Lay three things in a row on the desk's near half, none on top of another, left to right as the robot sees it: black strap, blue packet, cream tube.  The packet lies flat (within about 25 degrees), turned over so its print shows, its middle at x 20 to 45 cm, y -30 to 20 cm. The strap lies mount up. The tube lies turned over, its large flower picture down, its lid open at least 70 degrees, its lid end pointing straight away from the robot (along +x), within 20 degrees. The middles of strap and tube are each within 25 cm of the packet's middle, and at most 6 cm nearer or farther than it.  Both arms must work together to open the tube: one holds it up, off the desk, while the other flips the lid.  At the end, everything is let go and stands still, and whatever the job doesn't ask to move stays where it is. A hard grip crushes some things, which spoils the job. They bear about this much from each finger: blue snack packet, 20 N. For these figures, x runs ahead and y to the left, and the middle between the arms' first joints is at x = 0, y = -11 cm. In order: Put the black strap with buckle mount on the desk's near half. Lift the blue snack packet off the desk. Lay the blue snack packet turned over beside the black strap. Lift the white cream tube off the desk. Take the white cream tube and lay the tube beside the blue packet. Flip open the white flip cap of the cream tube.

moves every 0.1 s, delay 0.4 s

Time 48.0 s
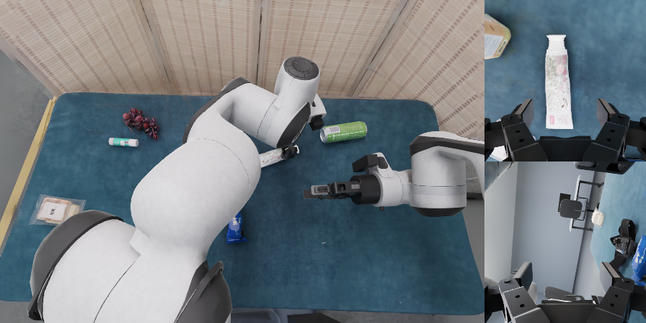C567 R538666301400499494498599515070e589566242 L526690344500600500530500405066e470582248

hold
hold
L501500502
L504514508501500499494
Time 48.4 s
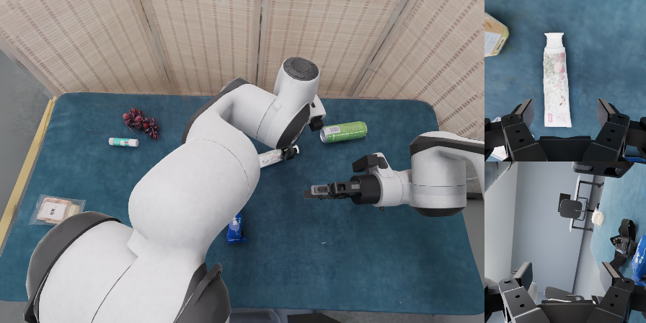C567 R538666301400499494498599515070e589566242 L525689343499600499530499405066e470581248

L508527513501499499494
L509528514501499499494
L511540516
L513545519
L514546521501499499500
L514543521
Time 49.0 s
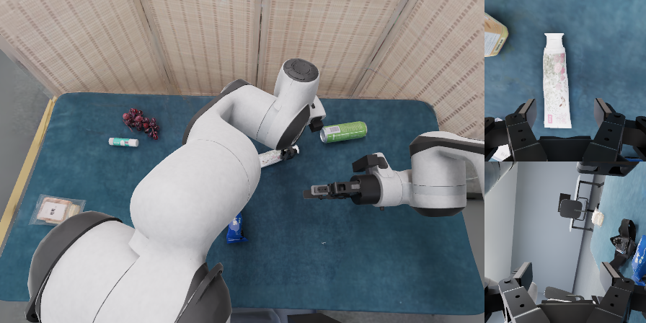C567 R538666301400499494498599516070e589566242 L525691343499600499530500405061e470582248

L512532519
L509526516
L507521514
L506519512
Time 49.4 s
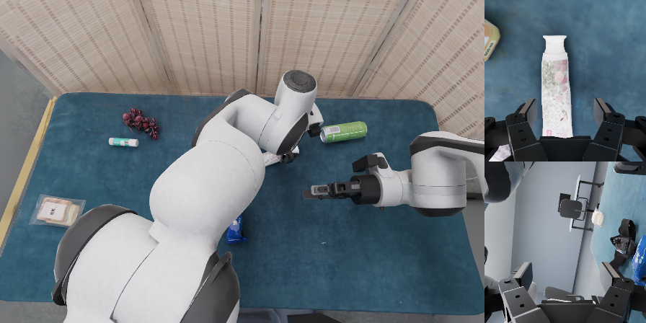C567 R538666301400499494498599516070e589566242 L527702344499600499531499405060e472588252

L505519511
L505518511
L505518511
L506518511
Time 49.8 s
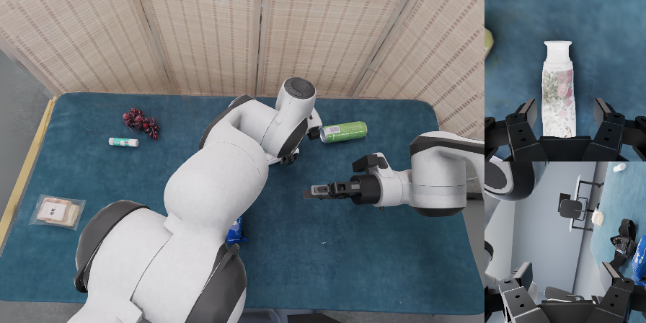C567 R538666301400499494498599516070e589566242 L528709346499600499531499405060e474593254

L506518511
L506516511
L505513511
L505510510
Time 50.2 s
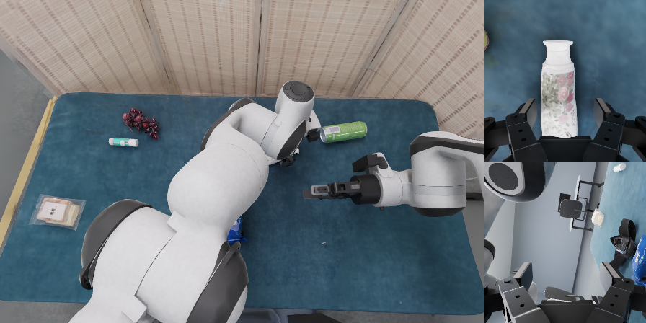C567 R538666301400499494498599516070e589566242 L528712346499600499531499405060e474595255

L505508510
L505507510
L505507510
L504507509
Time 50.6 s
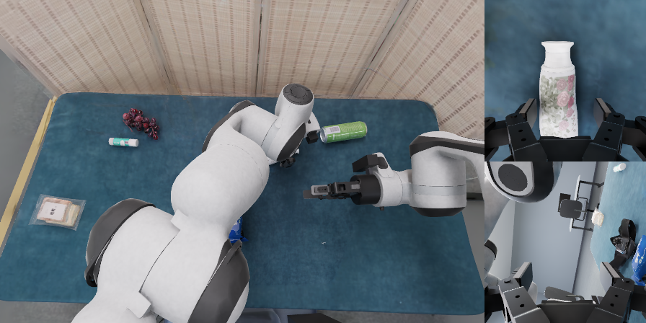C567 R538666301400499494498599516070e589566242 L529714346499600499531499405060e475597256

L503506507
L502504504
L501501502
hold
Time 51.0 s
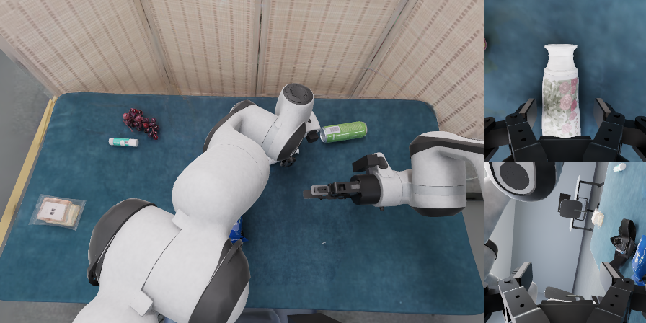C567 R538666301400499494498599516070e589566242 L529715347500600500531500405060e475598256

L500497499
L499497498
L499498497
L499498497
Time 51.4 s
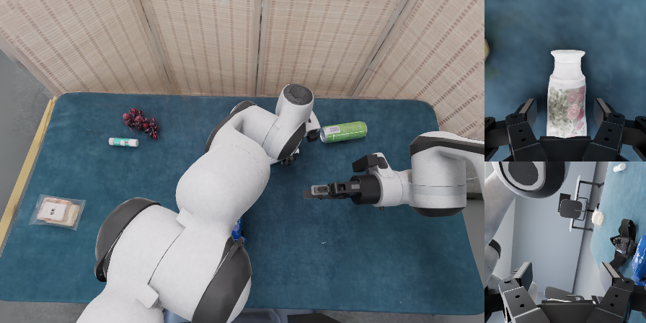C567 R538666301400499494498599516070e589566242 L530717349500600500531500405060e476601257

L499498497
L498498497
L498498497
L498498497
R500500500500500500495 L498498497499499501460
R500500500500500500495 L498498497499499501460
L498498497499500501460
L498498497500500501460
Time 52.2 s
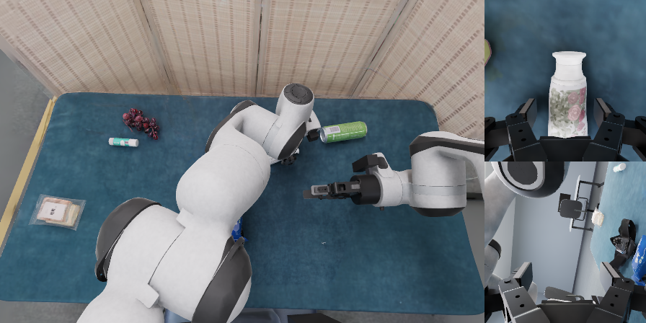C567 R538666301400499494498599516070e589566242 L530717349500600501531500405060e476601257

L499499498500500500462
L499499498500500500462
L500499499500500500462
hold
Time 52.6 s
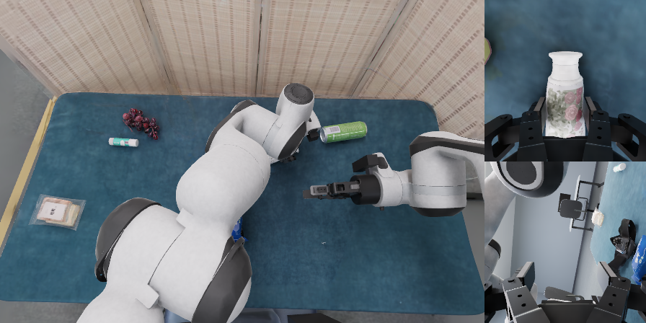C567 R538666301400499494498599516065e589566242 L530716349500600500532500405038e476600257

hold
hold
hold
R498500499502499500500 L500485501
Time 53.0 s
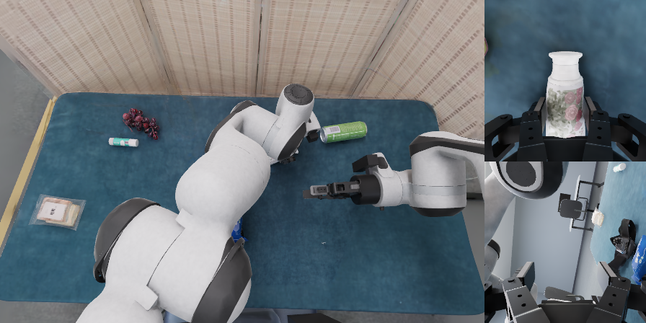C567 R538666301400499494498599516065e589566242 L530716348500600500532500405038e476600257

R495500498503499500500 L500471501
R493500497504498500500 L497458496500498496490
R491500497504498500500 L494451490500497492490
R492500497503498500500 L491453485499496490490
R491500498503498499500 L487459476498493483490
R491500498504498499500 L486466471499492478490
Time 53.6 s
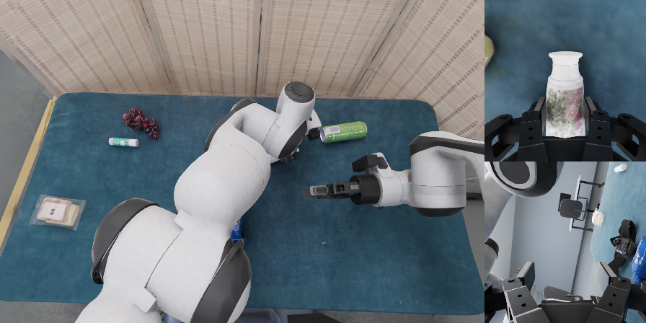C567 R538666301400499493498599517065e589566242 L530714349500600500532500405038e475599256

R488500497505498499500 L483473467499491474490
R486500496506498500500 L480476464499491473490
R484500495507497500500 L479477463498491473490
R483500495507497500500 L480476465498491474490
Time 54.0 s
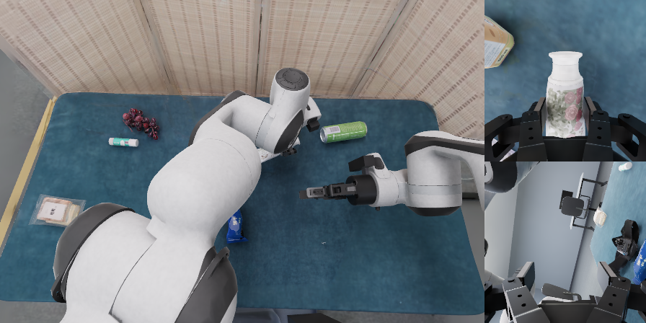C567 R535666300400499491497598521065e589566242 L528699347508600502537499407038e470586252

R483500495508497500500 L482475467498491474490
R483499495508497500500 L483474469499491474490
R483499495508497500500 L483474471499492475490
R484499496508497500500 L483474472499492475490
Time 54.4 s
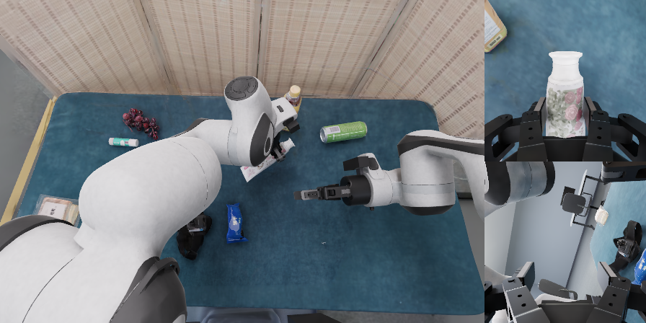C567 R532666299401498489496596527065e588566242 L523692338534594501545485412038e457574246

R484499496508498500500 L482474474498492475490
R484499496508498500500 L484472473497492474490
R484499495508498500500 L484470474496493474490
R483498495508497500500 L485469475496493474490
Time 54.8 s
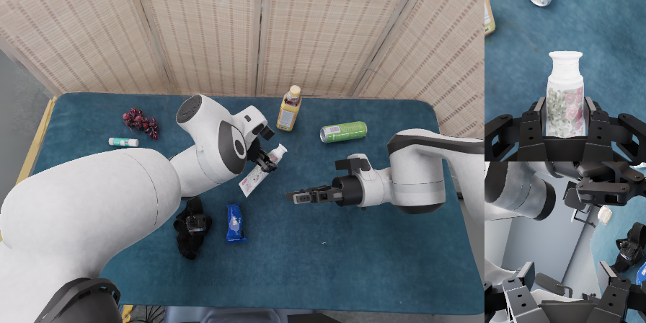C567 R527666297401498486494594533065e587566243 L518687329554584502547471417038e447567241

R483498495508497501500 L485468476496493474490
R483498495508497501500 L485468477496493473490
R484498495507497501500 L486467477496494473490
R484499495507498501500 L486467478496494473490
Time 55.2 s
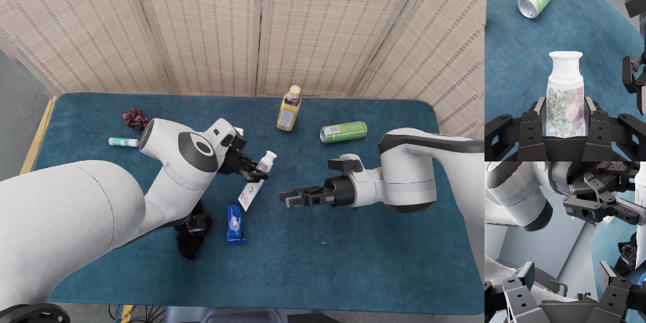C567 R522666296402498483491591541065e585566244 L511681319575566503545453424038e439562234

R486499496506498501500 L485467480496494473490
R488499497506498500500 L485469483496494474490
R492500499504499500500 L488475491499495480490
R493500500503499500500 L490477494499495483490
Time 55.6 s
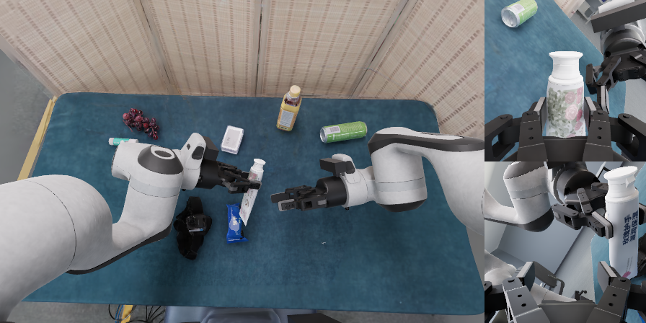C567 R517666294402497479488587548065e584566244 L506674309589546503535436432038e435559229

R494499500503500500500 L492477497500495484490
R495499500 L494477498500495485490
R495500500502499500500 L493479500501495486490
R496500499 L494483504502496489490
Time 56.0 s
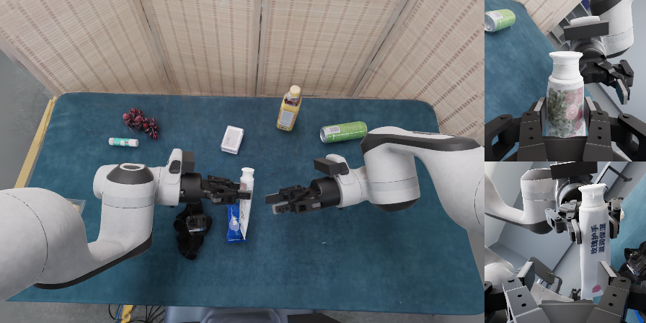C567 R514666293403497477485584552065e583566245 L501668301597525503522424438038e431558227

R495500500502499500500 L495484506502496490490
R495500500 L496485507503496490490
R494500500503499500500 L496485506502496490490
R494500500 L495485506502496490490
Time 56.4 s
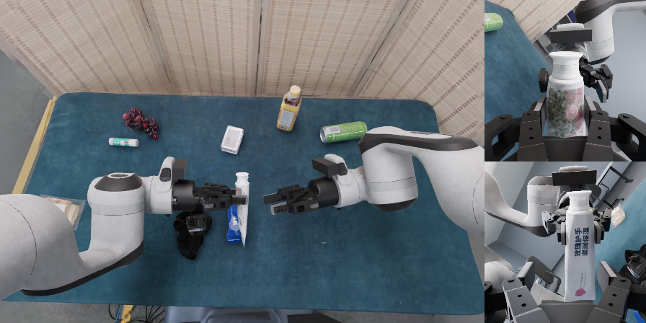C567 R513666293403497477485583553065e582566245 L499665297599514503513419443038e429558226

R494500500 L494486507502496490490
R496500500 L496488509503496491490
R497500500 L497490511503496493490
R498500501 L499492512504496494490
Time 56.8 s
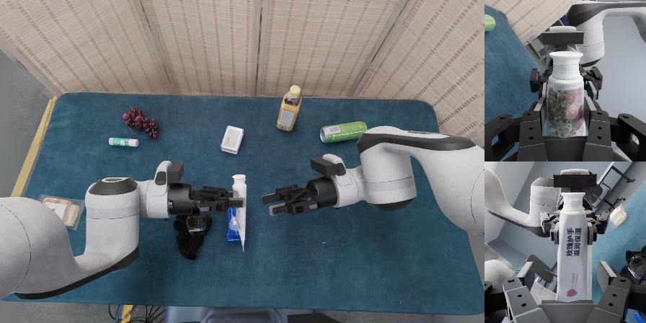C567 R512665292403497476484582554065e582566245 L498663295600509503509418444038e428558226

R498500501 L499492513504496495490
R498500501 L499492514504496495490
R498500501 L499492514504496495490
L499494512503497495490
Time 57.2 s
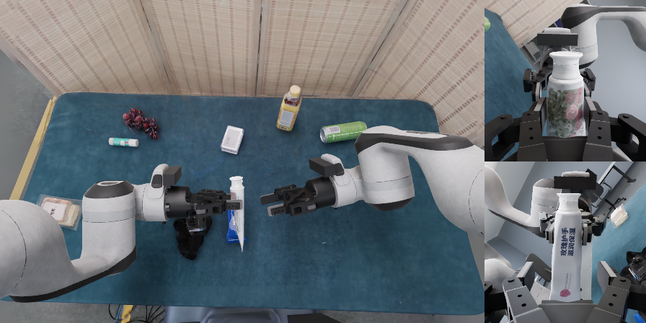C567 R511665292403497475483582555065e582566245 L497662293600505503506416446038e427558226

L500496510502498497490
L501499507
L502500505
L503500503
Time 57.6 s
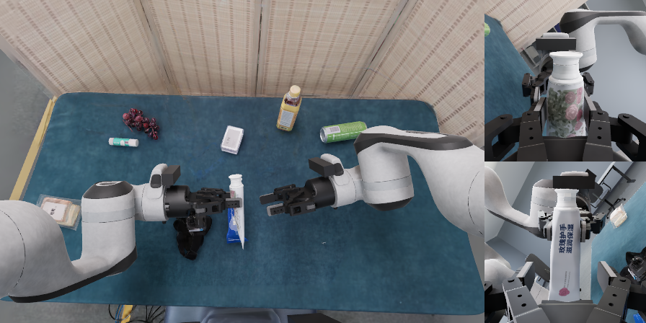C567 R511666292403497475484582556065e582566245 L496660295600503505505417444038e427558226

L502500501
hold
hold
hold
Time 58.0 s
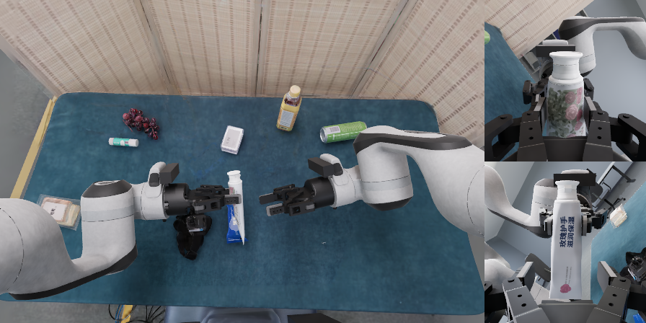C567 R511666292403498475484581556065e581566245 L496659297600501507504418443038e426559227

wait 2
R489501496
R480501494
R474501491
R478501491
R482501492
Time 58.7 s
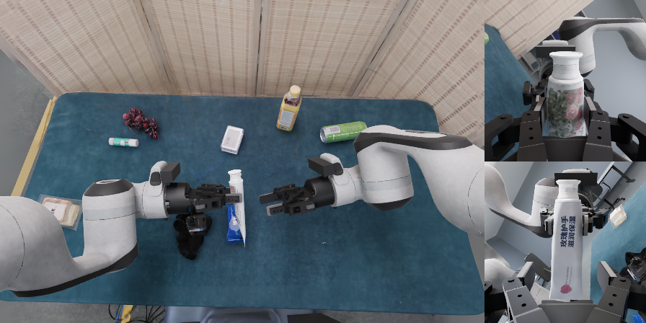C567 R511665292403498475484581556065e581565245 L496659297600500507504418443038e426559228

R486500494
R488500496
R489499496500500500500
R489500496
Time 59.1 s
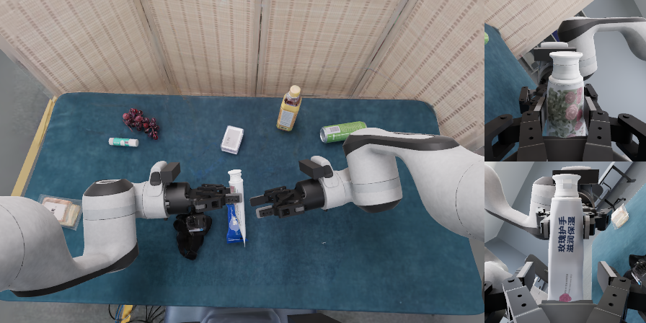C567 R504666291403497475484582555065e579565245 L496659297600500507504418443038e426559228

R489500496
R489500496
R489499496
R492499497
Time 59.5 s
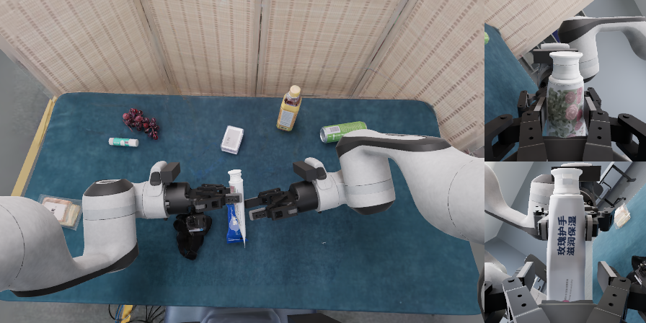C567 R501666290403498475484582555065e578565245 L496659297600500507504418443038e426559228

R495499498
R498499499
hold
hold
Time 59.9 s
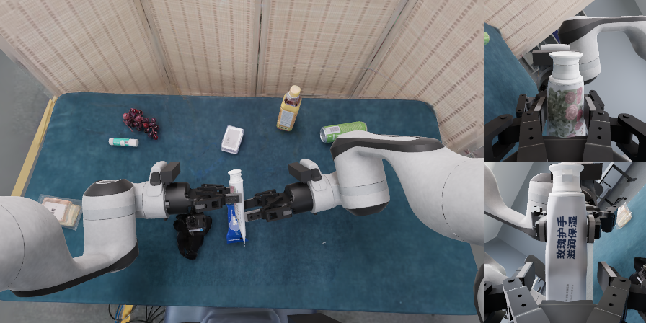C567 R498666289403497475484582555065e577565245 L496660297600500507504418443038e426559227

hold
hold
hold
hold
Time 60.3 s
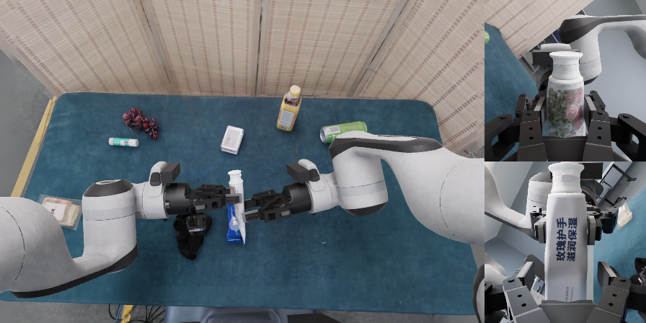C567 R497666289403498475484582555065e576565245 L496660297600500507504418443038e426559227

hold
R500500500499500500460
R500500500499500500460
R501500500499500500460
R501500500499500500460
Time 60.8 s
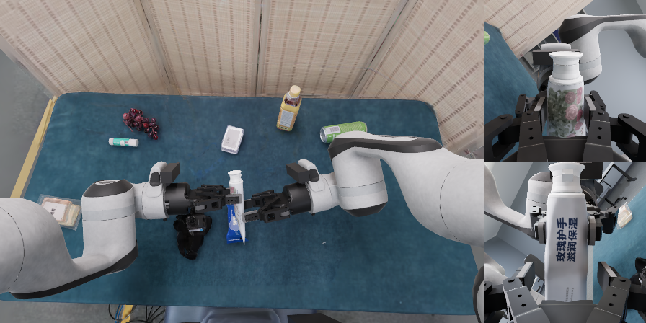C567 R497666288403498475484582555065e576564245 L496659297600501507505418443038e426559227

R500500500499500500460
R500500500499500500460
R500500500499500500460
hold
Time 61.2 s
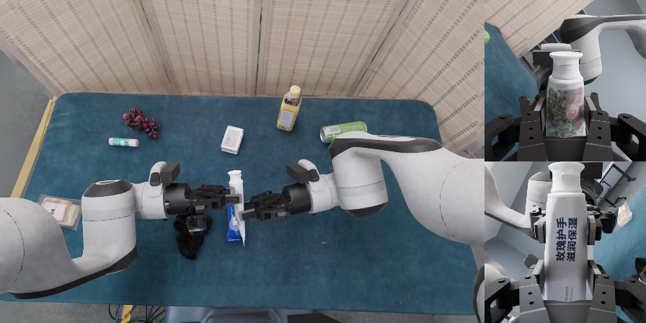C567 R497666288403498475484582555042e576564245 L496659297600501507505418443038e426559227

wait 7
L500500501501500499519
L500500501501500499519
L500500501501500499519
L500500501501500499513
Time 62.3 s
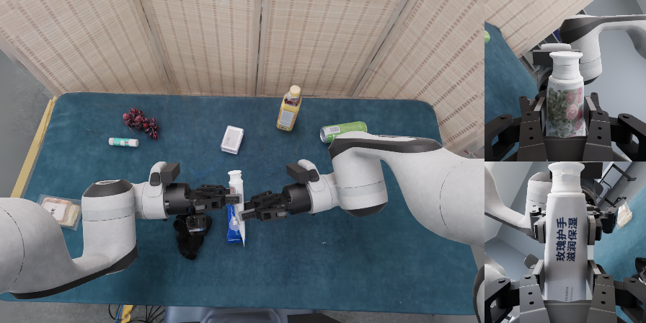C567 R497666288403498475484582555042e576564245 L496660297600501507505418443038e426559227

hold
R501499502
R501499502
R501499502
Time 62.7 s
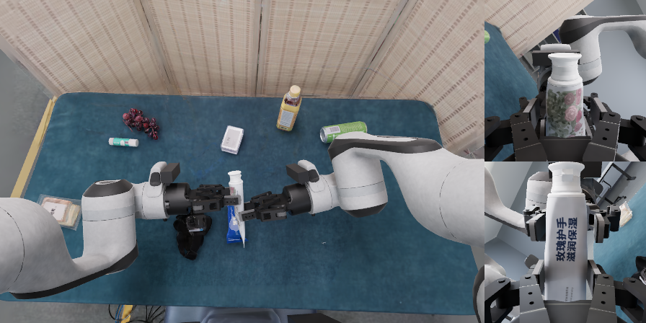C567 R497666288403498475484583554042e576564245 L496659297600501507505418443055e426559227

R501499502
R500499502
R500499502
hold
L498494512499500500500
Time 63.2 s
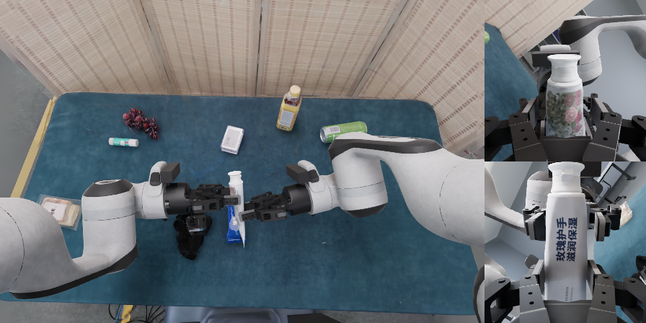C567 R497666288403498475484583554042e576564245 L496659297600501507504418443056e426559227

L496487523498500500500
L494481533497500500500
L493477538496500500500
L495483528496500500500
L497491516496501500500
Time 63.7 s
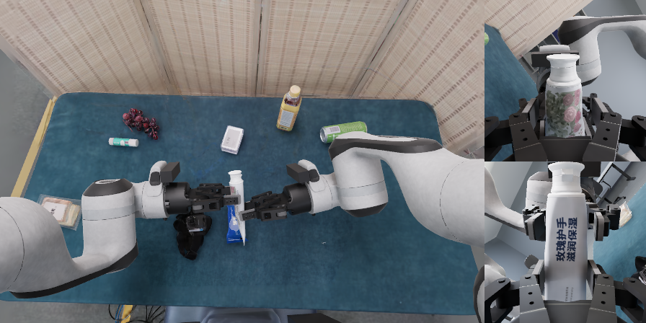C567 R497666288403498475484583554042e576564245 L496659298600500507504419442056e426559227

L499498505497501500500
L500502499497501500500
L500503498497501500500
L500502498497501500500
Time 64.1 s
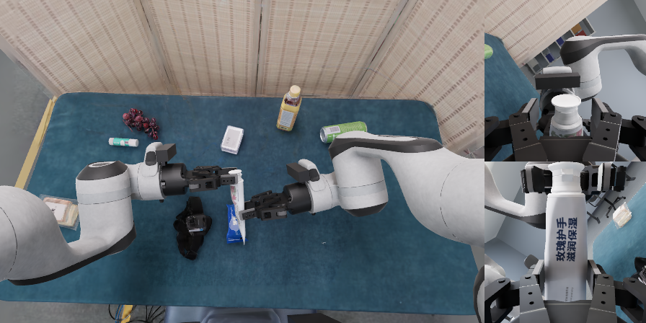C567 R497666289403498475484582554042e576564245 L495652307600500508505418443056e426559227

L500501498
hold
hold
hold
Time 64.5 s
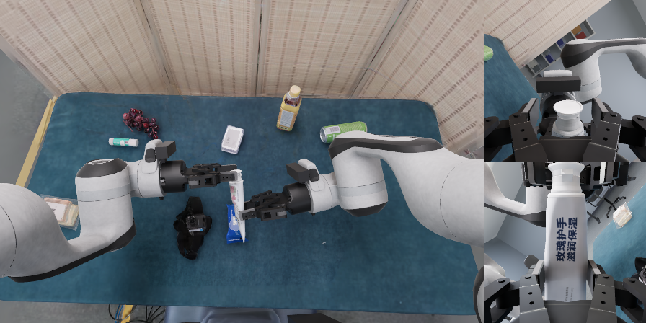C567 R497666289403498475484582555042e576564245 L495652308600500508504417444056e426559228

hold
hold
hold
hold
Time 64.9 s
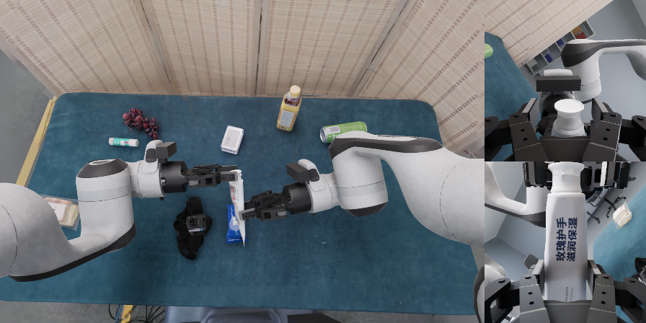C567 R497666289403498475484582555042e576564245 L495653308600500508504416445056e426560228

hold
hold
L500500500500500501460
L500500500500500501460
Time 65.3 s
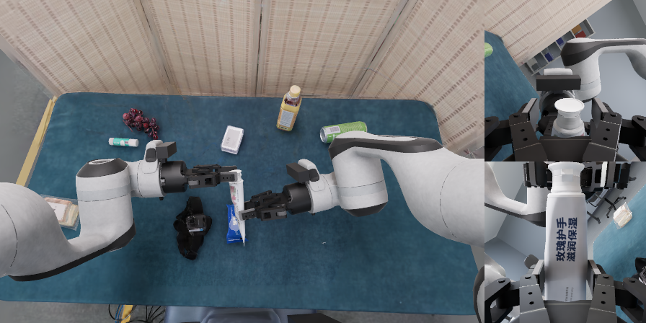C567 R497666289403498475484582555042e576564245 L495653308600500507504416445056e426560228

L500500500500500501460
L500500500500500501460
L499502501500499501472
L499501501500499501472
L499501501500499501472
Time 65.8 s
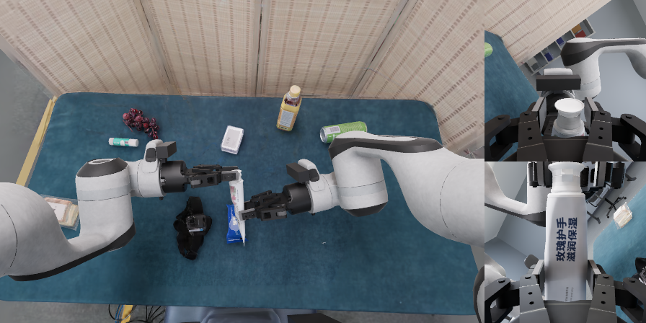C567 R497666289403498475484582555042e576564245 L495652308600500507504416445035e426560228

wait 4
R504500499501495497490 L499501501499503504490
R508500500502491495490 L500501502498507506490
R514501501504485491490 L500500503497514510490
R518501504505481488490 L501500505496518512490
R521500507505478486490 L501500507495520513490
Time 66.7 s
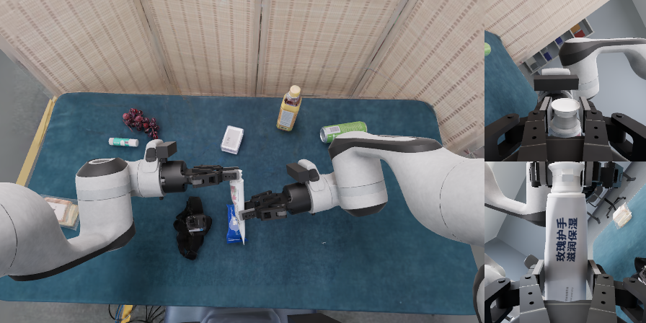C567 R497666289403498475484582555042e576565245 L495652308600500507503416445029e426560228

R522500509505477484490 L502500508495521512490
R522500510505477483490 L502502508494521512490
R521501511504478483490 L502504508494522511490
R520501513504478482490 L501506509494522510490
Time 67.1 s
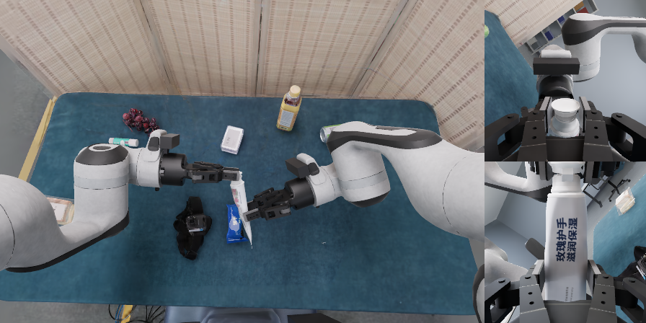C567 R500667288407505463483581556042e576565245 L495652307599511493505415447029e427559228

R519501513503480483490 L502508509494521508490
R515501511502485486490 L501508509495516505490
R512501510501487487490 L501508508495515503490
R511501508500488488490 L501508506495514503490
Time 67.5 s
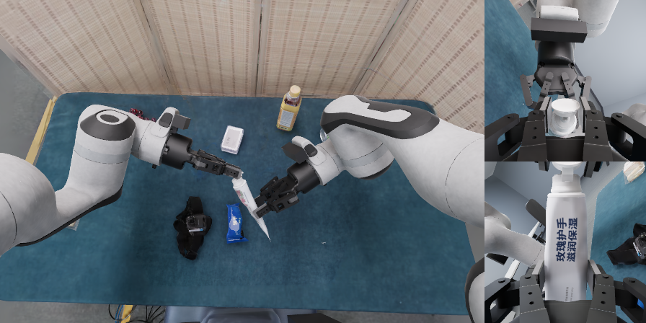C567 R506666290420520444480579558042e575565246 L495650307592526472509414450029e428561231

R511500507500488489490 L501507505496514503490
R510499507500489490490 L501506505496512502490
R509498507501489490490 L501505505497512502490
R509497507501489489490 L501505505497513502490
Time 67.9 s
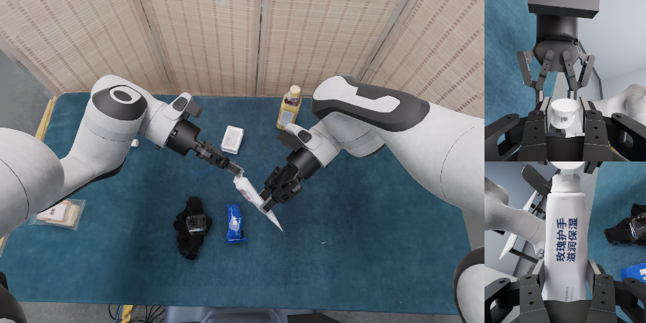C567 R510666293432532434480579558042e573566248 L496650309584534457511413453029e428564236

R508498506500491490490 L501505504497511501490
R505498504499494492490 L500505505498509499490
R504499503499496494490 L500506504499506497490
R502500501498498495490 L500506503499504496490
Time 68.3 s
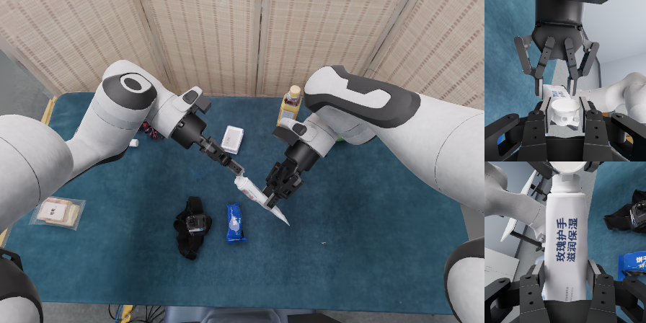C567 R512666295440537429479579558042e572567250 L496650309578537449512412455029e428567240

R502500500498498496490 L500506502499504496490
R502499499498498496490 L500505502499504496490
R502498499499498496490 L500504502500504496490
R502498500499498497490 L500503502500503497490
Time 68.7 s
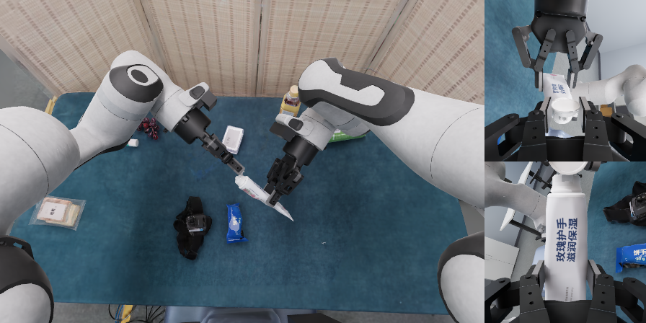C567 R513665296447541426479579558042e572568251 L496650310573539443513411456029e428569243

R501498500 L500502502501502498490
R501498499
R500498499
R500498498
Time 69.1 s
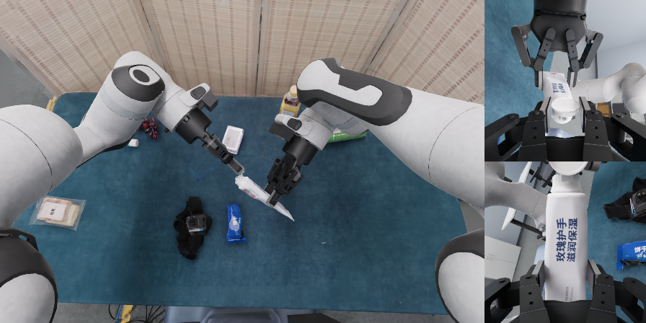C567 R513666296448541425481580557042e571569252 L496651310572537441511411457029e428571245

R500498498
R500499498
R500499498 L500501500501499500540
R500499498 L500501500501499500540
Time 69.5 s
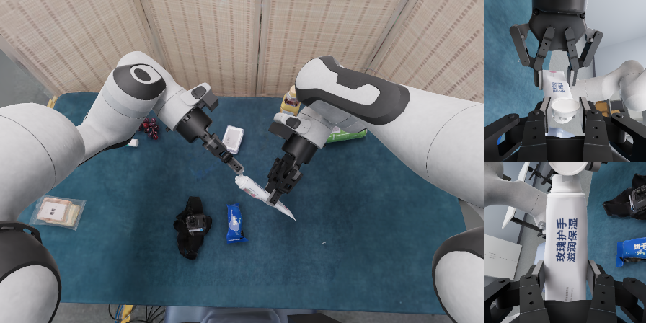C567 R514666297450541424482581556042e571569252 L496651310572536440508410457029e428573247

R500499498 L500501500501499500540
L500500499500499501534
R500504505503502499490 L499499497498499502522
R500505506503503498490 L500497495497500501511
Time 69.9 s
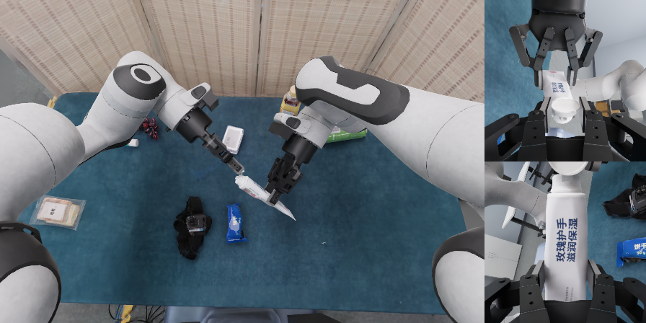C567 R514665296450541424482581556042e571569252 L496652310572536440508411456033e428573247

R500505507503503498490 L500497494497500501500
R500504506502503498490 L500497494497500501500
R500503504502502498490 L500497494497500501500
L500497495
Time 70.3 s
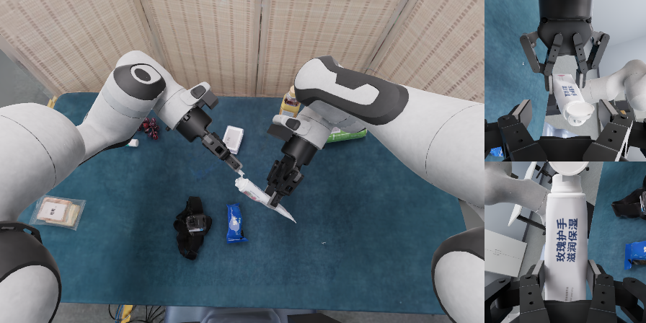C567 R514664294451539422478581554042e571569252 L496652311572537441508412453070e428573247

L500497496
R501499499 L500497497
R501499498 L500497498
R501499498 L491493506
